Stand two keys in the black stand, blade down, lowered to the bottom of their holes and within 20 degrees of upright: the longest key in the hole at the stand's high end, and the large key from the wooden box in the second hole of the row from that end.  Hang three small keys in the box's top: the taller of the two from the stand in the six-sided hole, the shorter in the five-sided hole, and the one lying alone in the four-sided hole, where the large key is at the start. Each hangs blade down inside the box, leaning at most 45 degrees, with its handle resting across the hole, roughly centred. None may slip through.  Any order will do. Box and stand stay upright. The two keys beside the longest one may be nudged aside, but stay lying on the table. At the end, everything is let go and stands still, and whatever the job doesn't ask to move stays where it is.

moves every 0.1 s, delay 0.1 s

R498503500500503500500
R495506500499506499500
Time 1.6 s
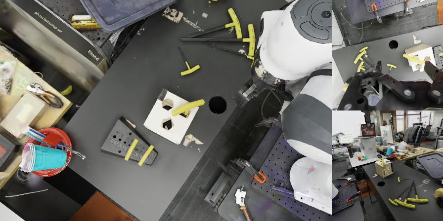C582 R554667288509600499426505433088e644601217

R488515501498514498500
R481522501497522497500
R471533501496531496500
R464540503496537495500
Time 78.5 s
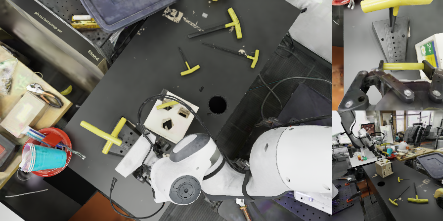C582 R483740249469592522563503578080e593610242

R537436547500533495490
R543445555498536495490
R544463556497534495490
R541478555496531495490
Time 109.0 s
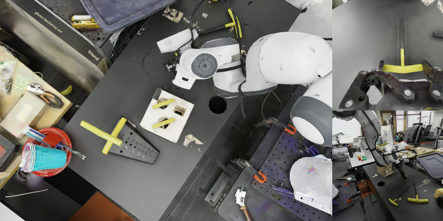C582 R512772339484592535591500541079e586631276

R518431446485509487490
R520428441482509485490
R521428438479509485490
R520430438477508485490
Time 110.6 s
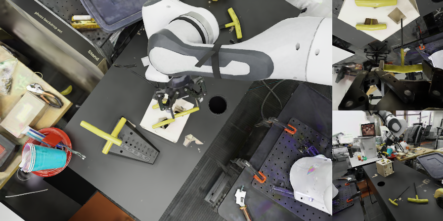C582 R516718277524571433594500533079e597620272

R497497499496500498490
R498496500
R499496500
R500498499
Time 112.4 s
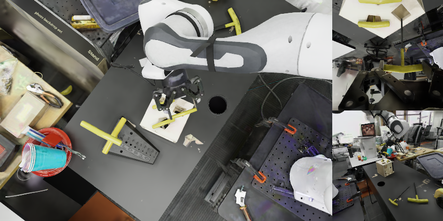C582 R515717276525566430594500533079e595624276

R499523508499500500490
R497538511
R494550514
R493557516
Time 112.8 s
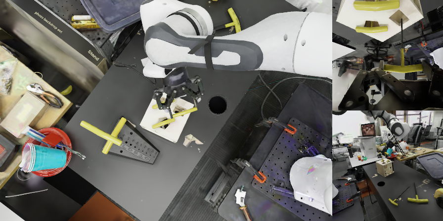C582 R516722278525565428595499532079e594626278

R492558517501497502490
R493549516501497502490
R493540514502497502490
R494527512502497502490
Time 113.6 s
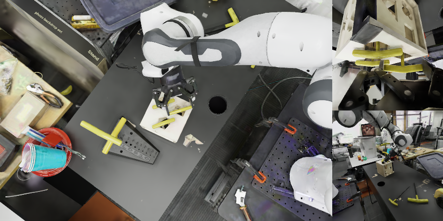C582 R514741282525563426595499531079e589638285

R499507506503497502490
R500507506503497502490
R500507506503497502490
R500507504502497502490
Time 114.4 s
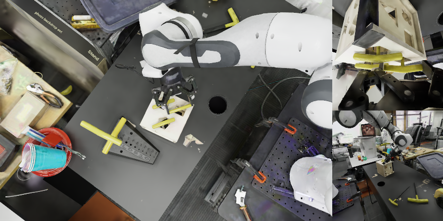C582 R513742283525565429594500533079e588639285

hold
hold
R500499500500500500514
R500499500500500500509
R500497501500500500509
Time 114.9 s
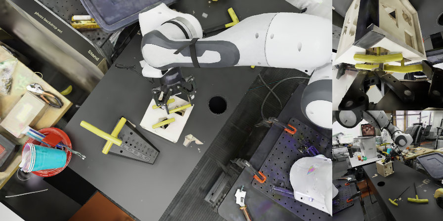C582 R513743284525566429594500534082e588639285

R500496502
R499491505
R498487507
R498477510
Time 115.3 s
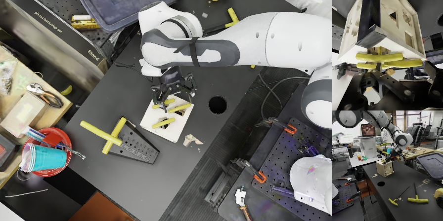C582 R512742285525566429594500533088e588639285

R498469512
R498459512
R498453512
R498452509
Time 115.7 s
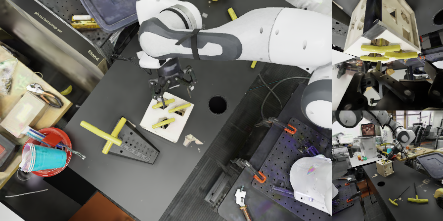C582 R511734289525566429594501534088e588639285

R498453506
R499463502
R500471499
R501481496499502498500
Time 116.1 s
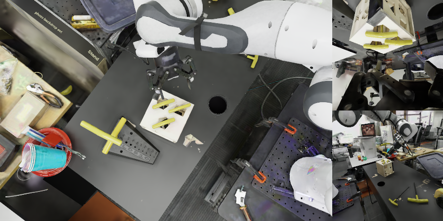C582 R510723293525567430594501535088e588637284

R501488495498502498500
R502491493498502498500
R502491493498502498500
R502491493498502498500
R502491493498502498500
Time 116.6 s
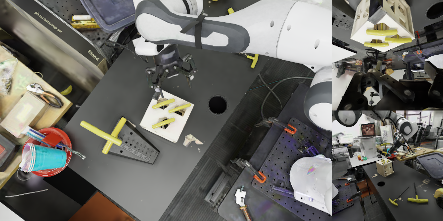C582 R510721293525567430594501534088e588637284

R501492494
R501493495
R501495497
R501497498
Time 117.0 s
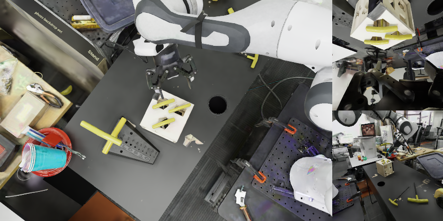C582 R510720292525566429594500533088e588637283

R502499499
R502501499
R502502499
R501502499
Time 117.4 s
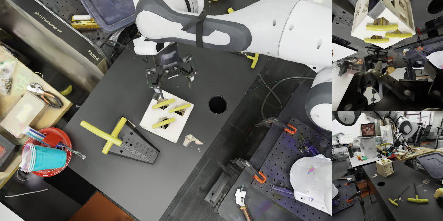C582 R510719292525566429594500533088e589636283

hold
hold
hold
hold
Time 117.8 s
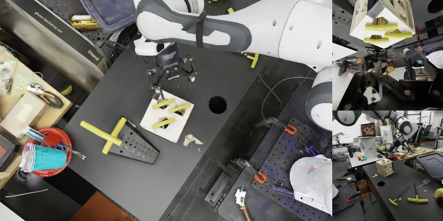C582 R510719292525565429594500533088e589636283

hold
hold
hold
hold
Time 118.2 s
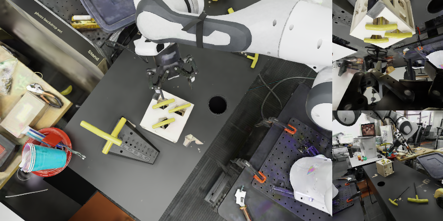C582 R510719292525565429594500533088e589636283

hold
hold
hold
hold
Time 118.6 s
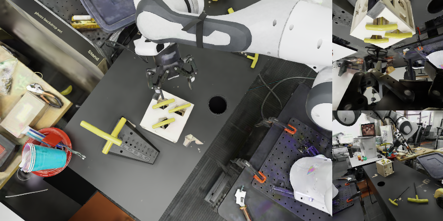C582 R510719292525566429594500533088e589636283

hold
hold
hold
hold
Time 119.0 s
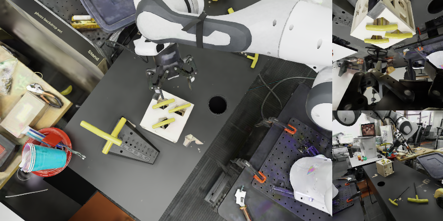C582 R510719292525566429595500533088e589636283

done
